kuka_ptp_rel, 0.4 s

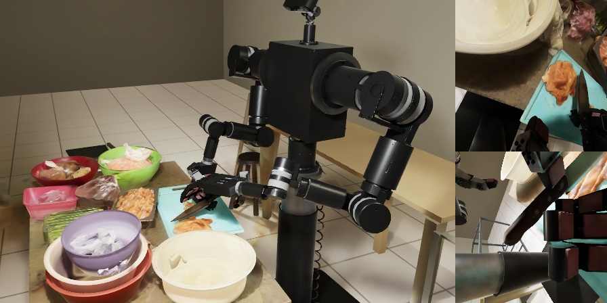R joints 102 -103 -90 -96 -16 93 63, 385 -161 95, 67 60 -44, -53 -3 -85, 0, tips -18 94 159, -26 127 155, -16 94 83, -12 113 60. L joints 67 89 119 88 110 44 54, 409 17 156, -54 -72 -43, -83 38 42, 122, tips -35 -91 164, 69 -223 214, 65 -250 188, 62 -267 155. Torso joints 146. Base. Camera 1063 1360 926, -42 -84 -34, -90 44 0

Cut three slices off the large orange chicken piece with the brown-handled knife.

R: PTP_REL {A1 0.19, A2 0.71, A3 -0.70, A4 0.16, A5 0.50, A6 0.19, A7 0.58}
L: PTP_REL {A1 0.04, A2 0.40, A3 0.06, A4 -0.04, A5 2.06, A6 0.02, A7 -0.87}
L: GRIP(115.8)
L: SET_index({index_x -17.7, index_y 5.8, index_z -2.7})
L: SET_middle({middle_x -17.4, middle_y 6.0, middle_z -2.3})
L: SET_ring({ring_x -16.8, ring_y 6.2, ring_z -2.0})
